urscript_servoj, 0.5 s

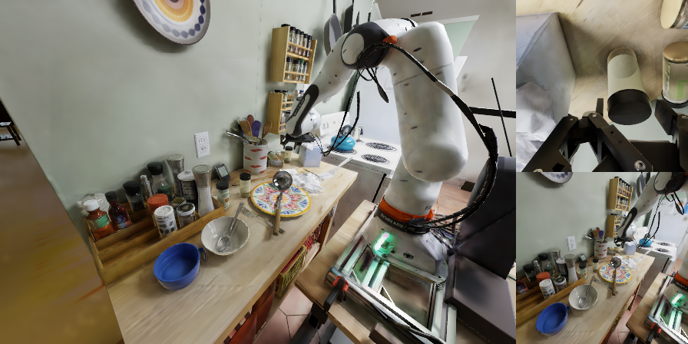R joints 7 25 -27 -123 -2 170 29, 626 -252 105, 33 -31 -89, 69 73 0, 63. Camera 7 633 457, 63 -63 -45, -69 -73 5
servoj([0.1146, 0.4282, -0.4743, -2.1416, -0.0340, 2.9719, 0.4991])
rq_move(73)

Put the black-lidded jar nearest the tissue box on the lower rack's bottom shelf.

servoj([0.1143, 0.4347, -0.4744, -2.1344, -0.0325, 2.9710, 0.5000])
rq_move(86)
